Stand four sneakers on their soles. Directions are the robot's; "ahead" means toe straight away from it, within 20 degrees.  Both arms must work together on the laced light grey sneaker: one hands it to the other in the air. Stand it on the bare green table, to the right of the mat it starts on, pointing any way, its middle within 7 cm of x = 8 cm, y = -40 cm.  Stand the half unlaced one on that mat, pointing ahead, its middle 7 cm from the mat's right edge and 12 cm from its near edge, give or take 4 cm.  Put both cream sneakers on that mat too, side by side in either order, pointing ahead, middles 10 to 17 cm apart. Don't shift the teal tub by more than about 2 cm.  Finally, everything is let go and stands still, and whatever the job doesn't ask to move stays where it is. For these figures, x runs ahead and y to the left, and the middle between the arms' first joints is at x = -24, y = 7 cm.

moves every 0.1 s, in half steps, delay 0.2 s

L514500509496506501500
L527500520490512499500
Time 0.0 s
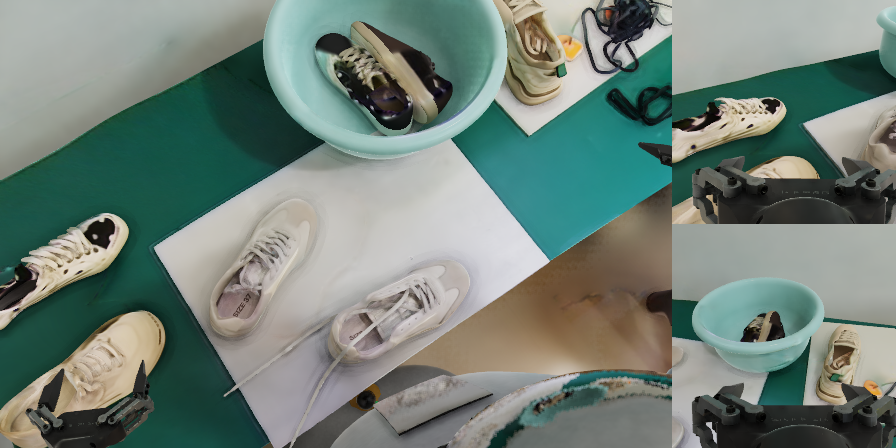C572 R600669344442555559572502569103e652640210 L422707269495560580599494511104e489672140

L551496537485520499500e366450460
L565496546481526500500e253356438
L582508543474532502500
L585516542471534505500
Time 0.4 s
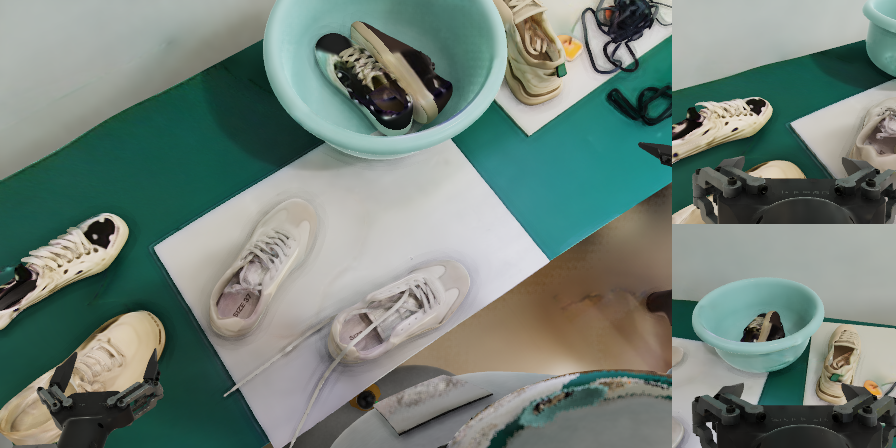C572 R600669344442555559572502569103e652640210 L428707274502566575600493503103e470664138

L586514544473534505500e254358631
L581516547473534505500e297380673
L579516548474534508500
L563516549476532513500
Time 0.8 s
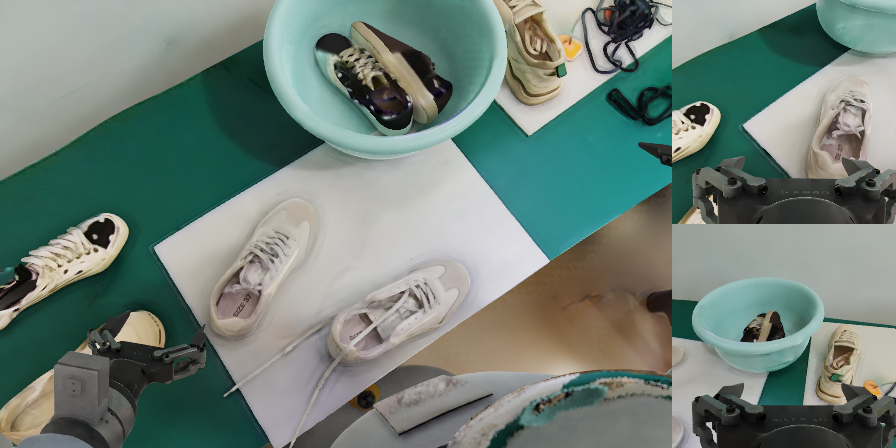C572 R600669344442555559572502569103e652640210 L445709285517579559598493481103e416631153

L560518548478530514500
L556520547478528514500
L546516539484522509500
L534512535491518508500e534434634
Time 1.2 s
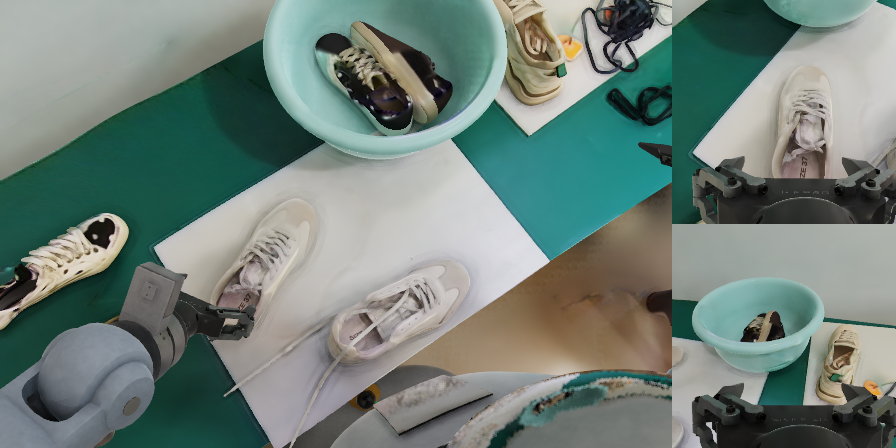C572 R600669344442555559572502569103e652640210 L461712295522590539592494460103e394601201

L517510519494508504500e526452577
L496502507
L496500501
hold
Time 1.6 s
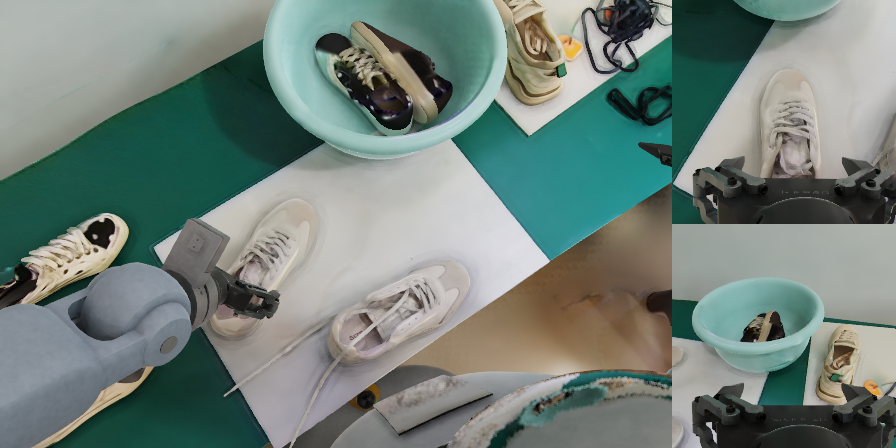C572 R600669344442555559572502569103e652640210 L467714300522593530587495451103e398590225

hold
L500520500
L500538500500496500500
L501554498
L501560498498496499500e510518550
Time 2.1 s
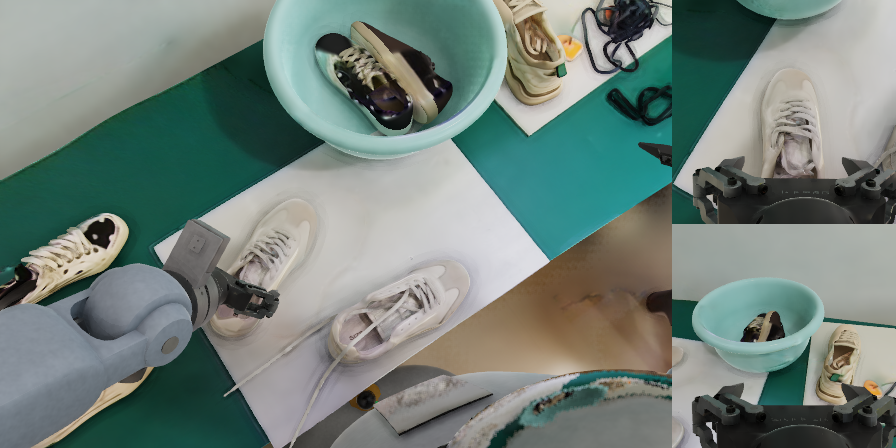C572 R600669344442555559572502569103e652640210 L467718300521593531588496452103e399591228

L499558497e509518548
L497554497
L498546499
L498542499
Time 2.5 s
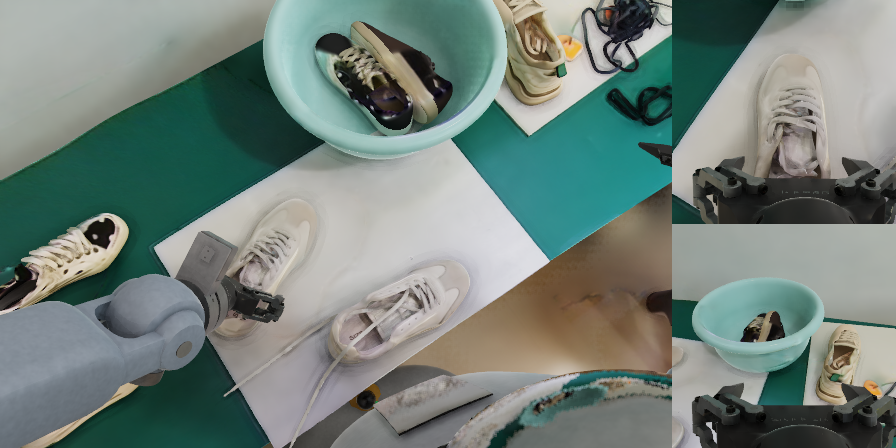C572 R600669344442555559572502569103e652640210 L468729300521593531589495454103e400596236

L498524499
L498510499
hold
hold
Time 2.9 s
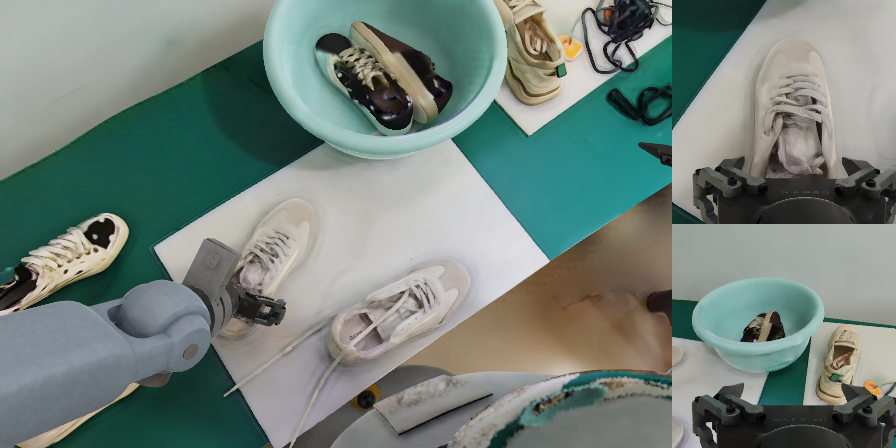C572 R600669344442555559572502569103e652640210 L468734300521593531589495454103e400599239

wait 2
L500500500500500500460
L500500500500500500460
L500500500500500500460
L501500498500500500460
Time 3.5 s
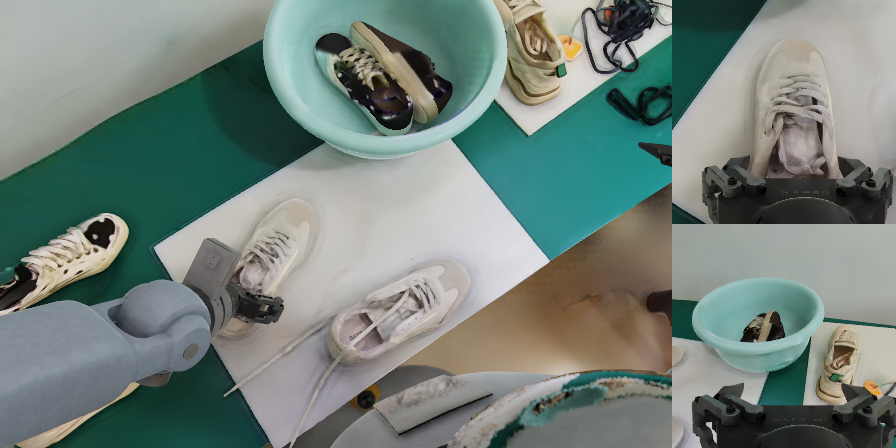C572 R600669344442555559572502569103e652640210 L467734300521593531589495454086e400599239

L503500499500500500460
L503500499500500500460
R473504493497490497500 L503484499
R444508485496478494500 L503466499
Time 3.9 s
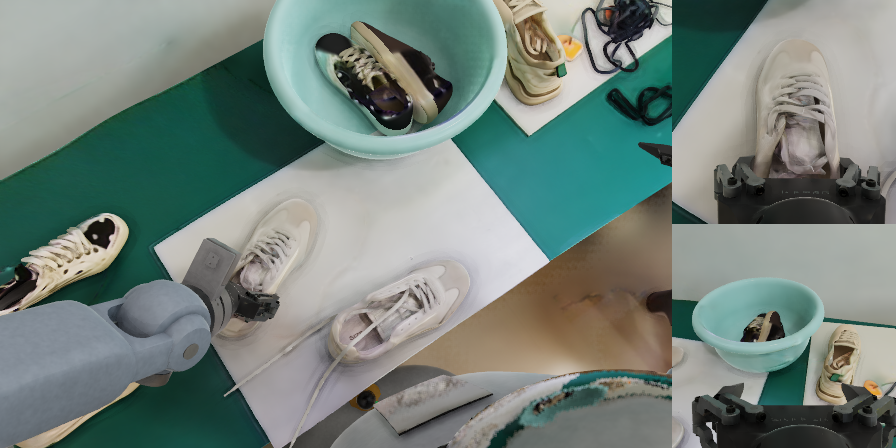C572 R600669344442555559572502569103e653638211 L467734300521593531589496454078e400598239

R405512476493462489500e541434560 L506446502502506501490
R383516470492454487500e548418588 L509434505502510501490
R373518465493450485500 L516432508503520499490
R374518465493450485500 L522436510503528499490
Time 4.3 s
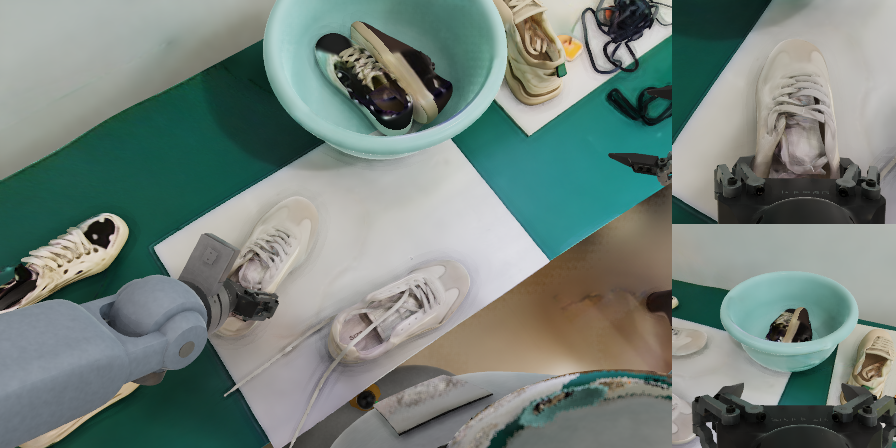C572 R585670341435561545558501582103e657632220 L468727300521593530588496452078e400594236

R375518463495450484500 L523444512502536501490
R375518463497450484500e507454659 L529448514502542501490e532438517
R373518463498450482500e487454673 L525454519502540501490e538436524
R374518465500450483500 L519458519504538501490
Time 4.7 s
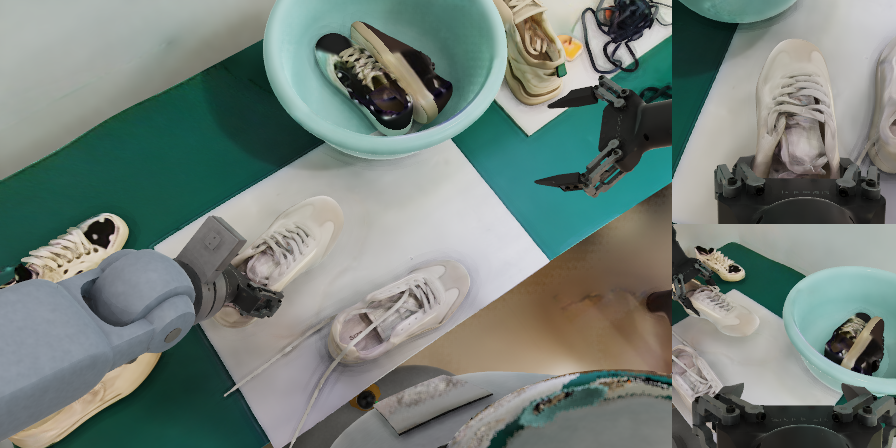C572 R557674334431570518525500597103e662623248 L474716300529593523574494433078e402586233

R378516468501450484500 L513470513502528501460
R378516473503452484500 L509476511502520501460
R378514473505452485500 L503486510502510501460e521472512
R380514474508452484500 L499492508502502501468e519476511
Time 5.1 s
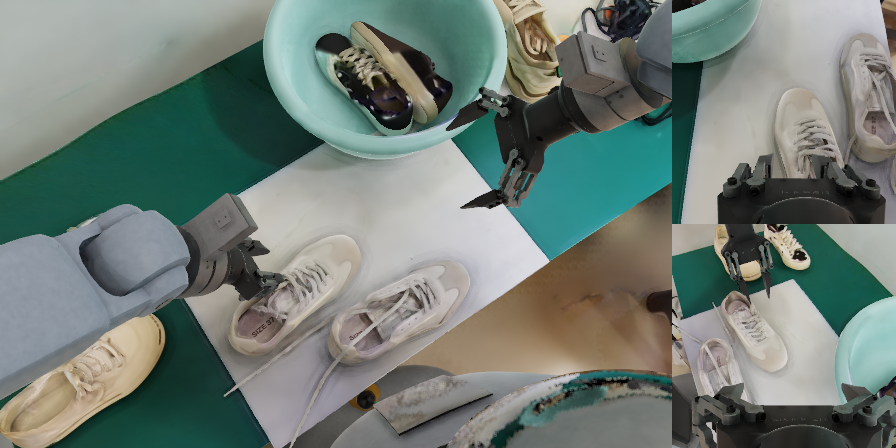C572 R529678326438578493488499599103e655615284 L479709302534593516555494416037e408577237

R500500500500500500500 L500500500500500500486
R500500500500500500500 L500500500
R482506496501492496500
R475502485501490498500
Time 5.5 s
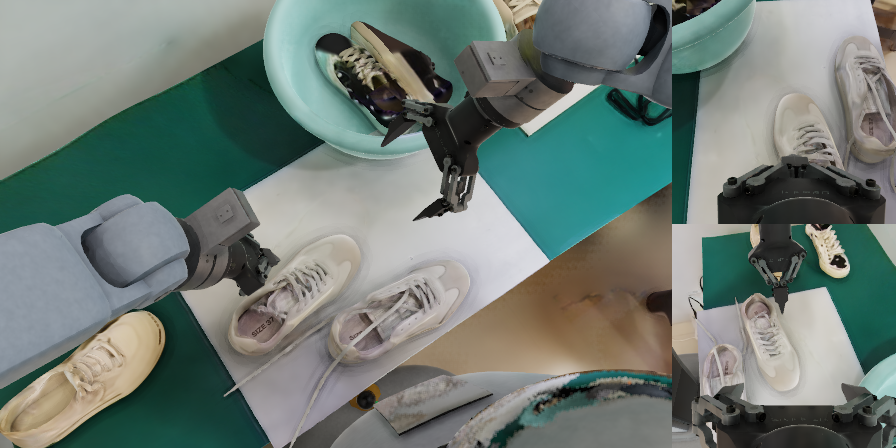C572 R516680323445582485471498596103e641612305 L480707303535592516552495415000e410573238

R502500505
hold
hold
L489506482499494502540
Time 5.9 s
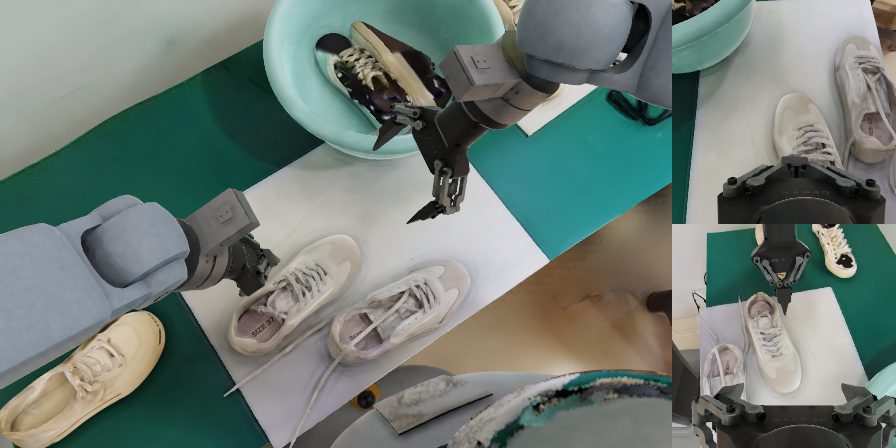C572 R513680320447583482466498594103e639612308 L480707303535592516552495415000e410574237

L480512461499486502540
L474522428500478500540
L468528409500472500540
L476526409496476501540
L484518429498482499540e487506447
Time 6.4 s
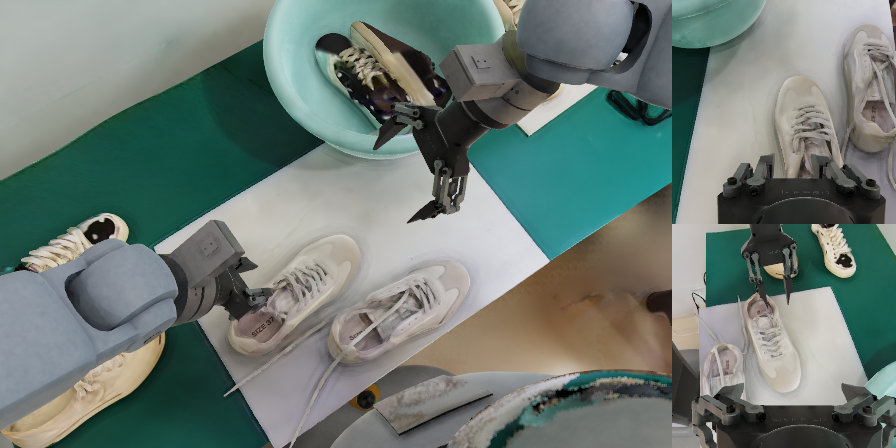C572 R513680321447583483466498594103e639612308 L473711295531593521563497422046e406576229

L492506463500490500534e496498473
L501500485498498499521
L502498501500500500509
hold
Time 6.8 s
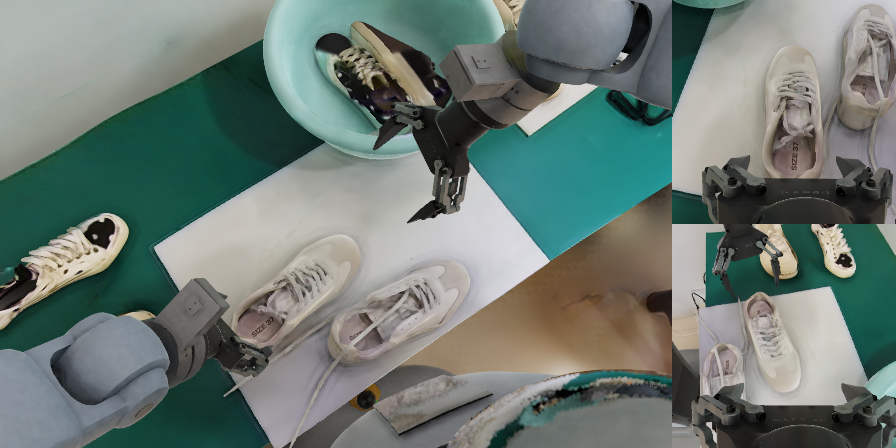C572 R513680321447583483466498594103e639612307 L470714283529593524571496430097e402578219

hold
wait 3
L512518508
L523536520500502500500
L525552526
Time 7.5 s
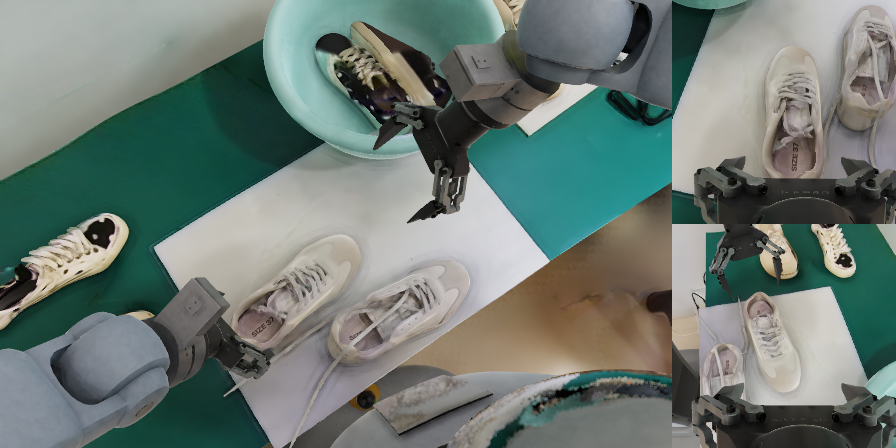C572 R513680321447583483466498594103e639612307 L471715284528593524572496430102e402579223

L524558527
L522558522
L519554519
L513548517
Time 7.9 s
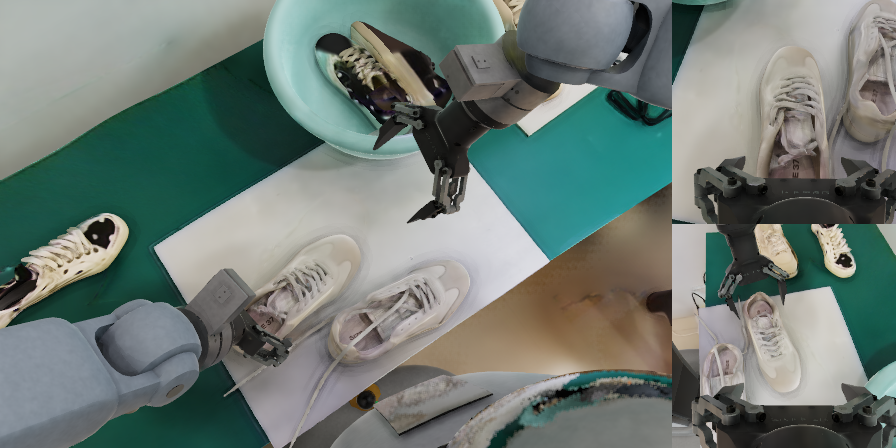C572 R513680321447583483466498594103e639612307 L476725288529593523571496430102e403586236

L510542514
L505524510e499528515
L501508504e496514499
L499500504
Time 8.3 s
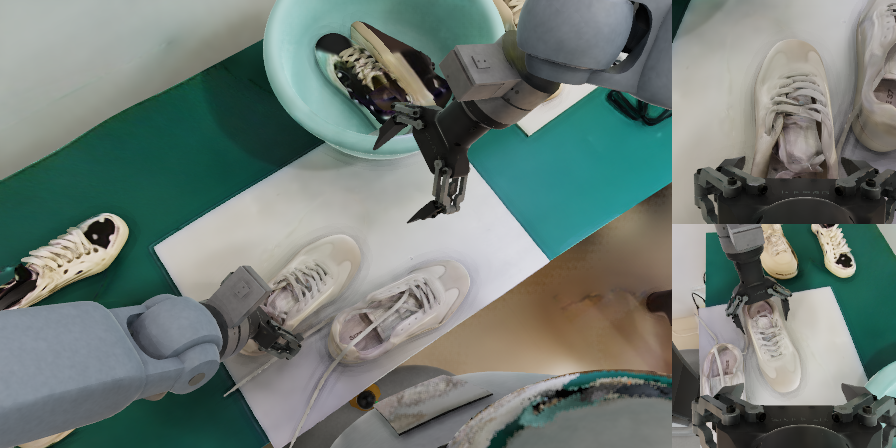C572 R513680321447583483466498594103e639612307 L479734291529593523571496429102e405593246

hold
hold
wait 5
L500500500500502500460
L500500500500502500460
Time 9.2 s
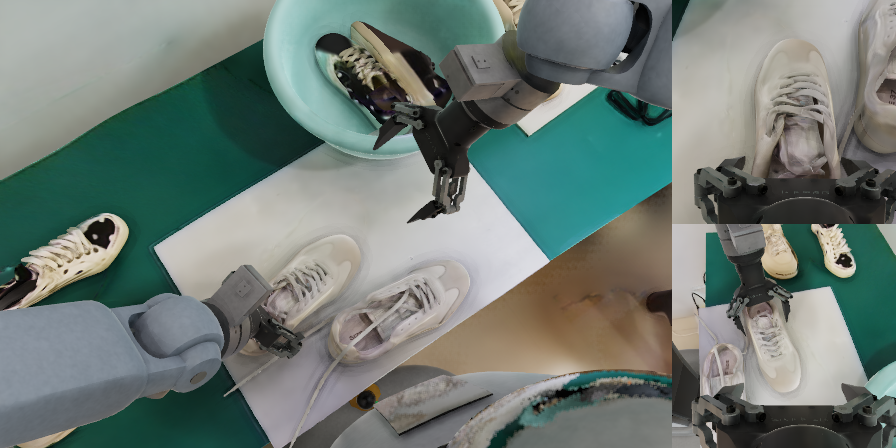C572 R513680321447583483466498594103e639612307 L479734291529593523571496430102e404594246

L498500499500500500460
L500500500500500500460
L500500500500500500460
L500500500500500500460
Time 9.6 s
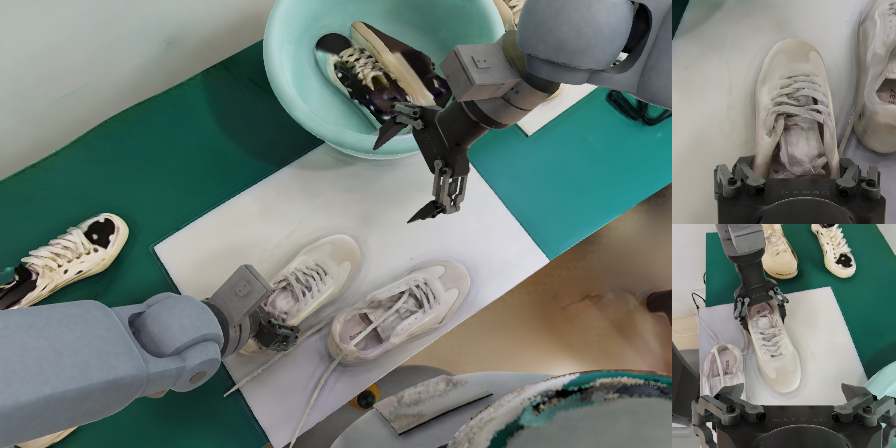C572 R513680321447583483466498594103e639612307 L479734291529593523570496429078e404594246

L500486500
L500472500
L503452503500502500490
L508442507500504500490
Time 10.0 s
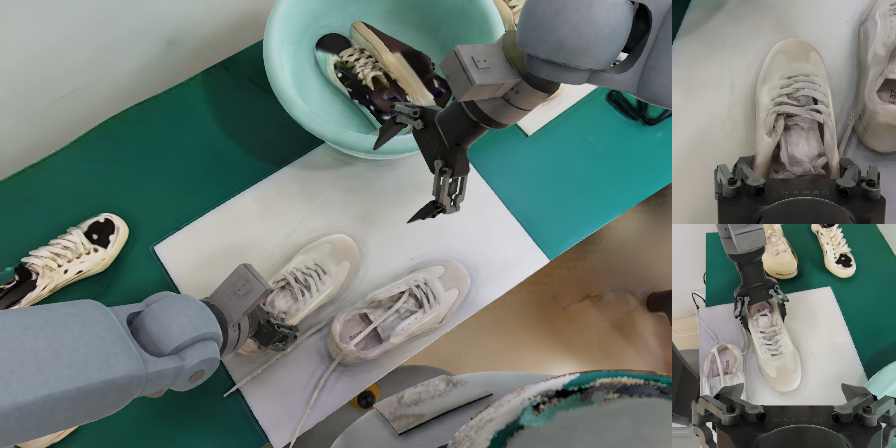C572 R513680321447583483466498594103e639611307 L478732292528593523571496430078e404592244

Re497480501 L512438519503508499490
Re497476501 L515438524503512499490
L514444532503516499490
L515448541503518499490
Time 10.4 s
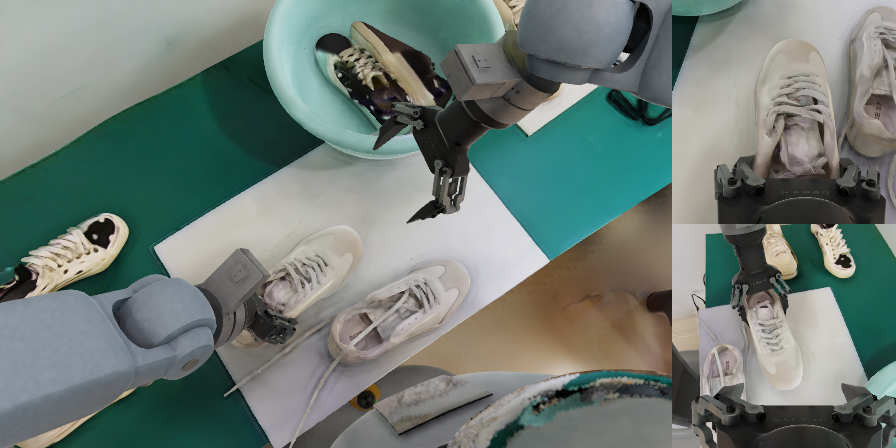C572 R513680321446583483467498594103e639610308 L479722293529593521568496427078e405585240

R486502497503492492500 L511452548502516501490
R471502498506484487500 L510452550502518501490
R461500502510482484500e425440552 L508460543504516501490
R463502502510484482500e418428548 L506468538504512501490e528466516
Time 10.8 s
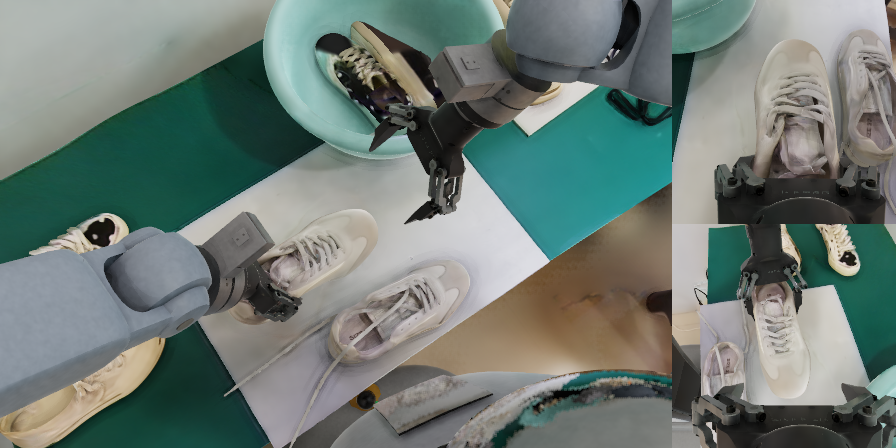C572 R511680320450585482462498593103e635607311 L482712300532593517558494419078e409578240

R481500506508490490500 L506482519502506501490e523474514
R497500508 L501494511
R504502506 L499500502
R505500504
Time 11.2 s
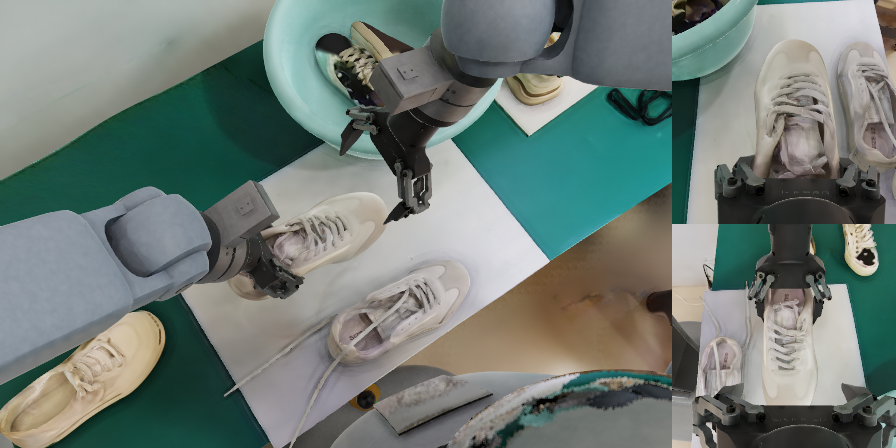C572 R504681319459589481453497588103e623599319 L483707305533593516553496415078e413573243

R505500504
hold
hold
hold
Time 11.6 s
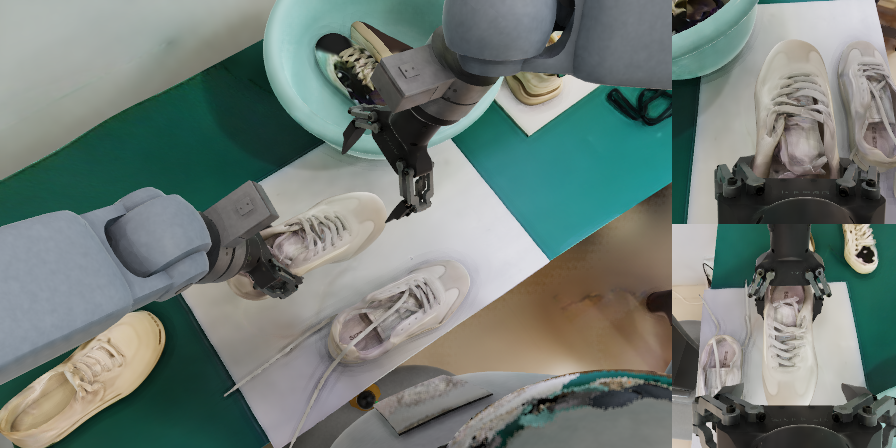C572 R505681320459590482453497588103e623599319 L484707305533593516553496415078e413573243

hold
R480516491
R460532480
R450548466
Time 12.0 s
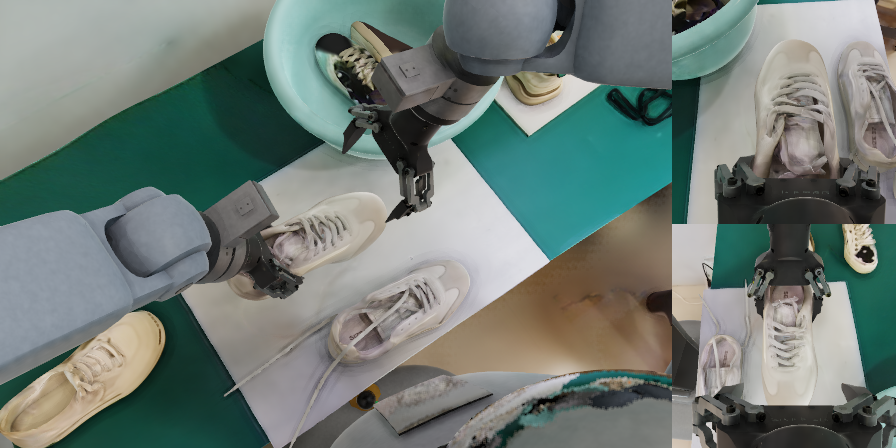C572 R503682320459589483454496589103e621598320 L484707305533593516553496415078e413573243

R448554465498496499500e432484532
R460558469e437476525
R474558485
R479558487
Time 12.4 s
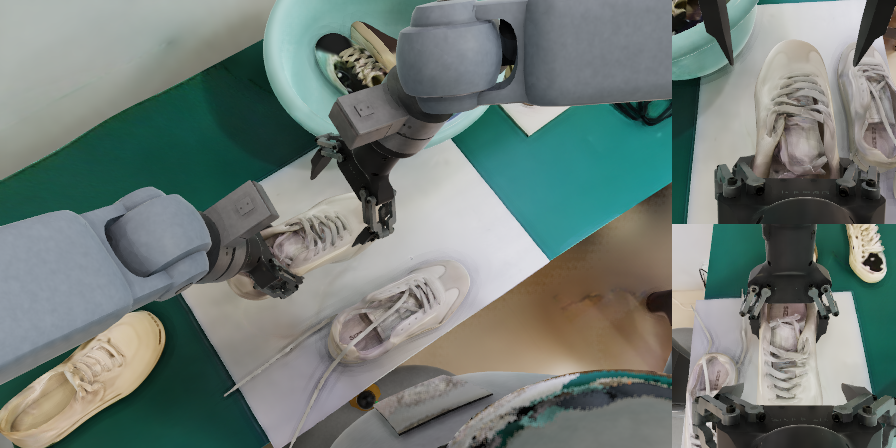C572 R493692313459589481453497588103e611599325 L484707305533593516553496415078e413573243

R481558483e454498516
R484554486e451486513
R486548491
R493526496501500498460
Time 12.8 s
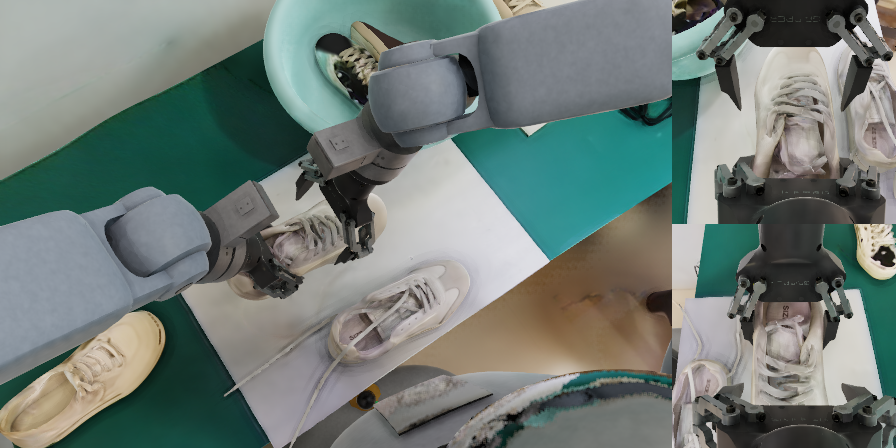C572 R488703311459589481453497588103e602599329 L484707305533593516553496415078e413573243

R500510494501500498460e489496502
R501502498500500500460
R500502500500498500460 L503500497
R500502500500498500460
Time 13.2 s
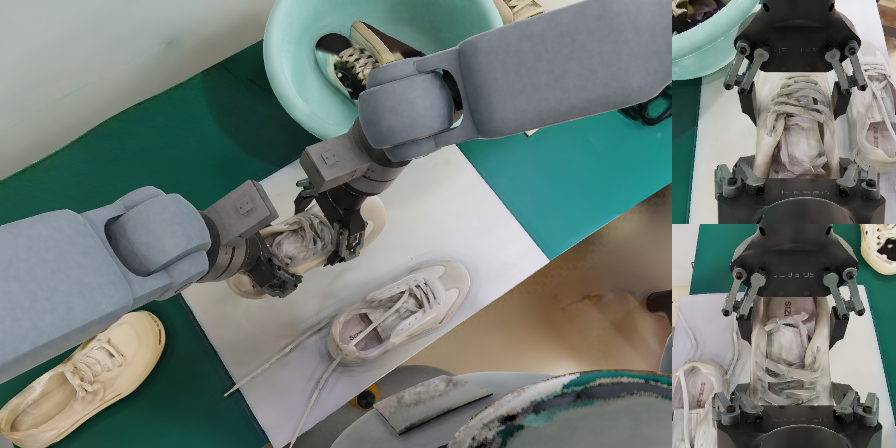C572 R487706310459590481453497588080e599598330 L483707306533593516553497415078e413573243

R500502500500500500460
hold
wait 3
L503500499498502499526
L503500499498500499526
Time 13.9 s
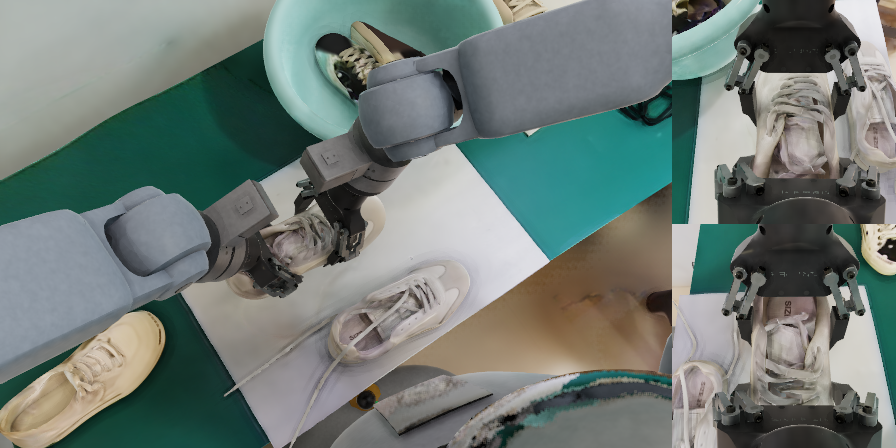C572 R487707310459589481453497588079e598598330 L483707306533593516553496415078e413573243

L500500500500500500522
R498496499 L492504499499500502507
R498496499 L494502500
R498496499 L493502502
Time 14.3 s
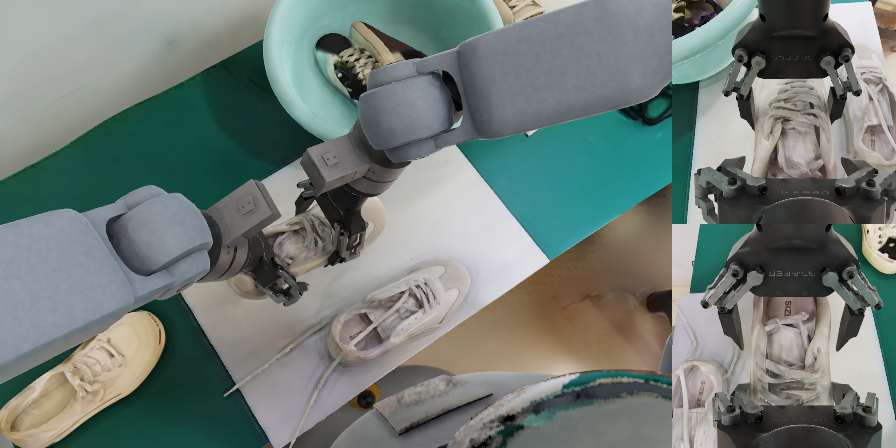C572 R488707310460590481453497588079e598598330 L485707305534593516552496415102e413573243

R498496499 L495502502
hold
L492476497499500504500
L487450494498500506500
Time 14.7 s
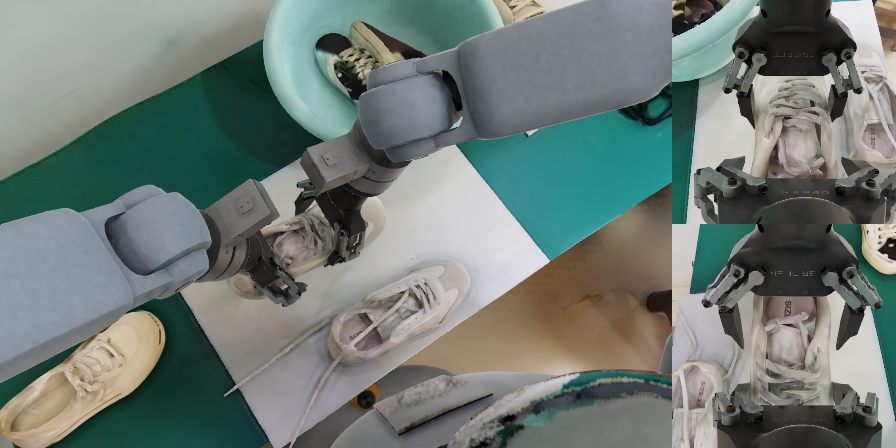C572 R487707310459589481453497588079e598598330 L484707305533593516552496415102e413572242

Re482466496 L479416488497500508500
Re477458494 L471396479495500509500e537418424
R531502513 L440432467497496508500e522438410
R559502514 L407480451500494506500
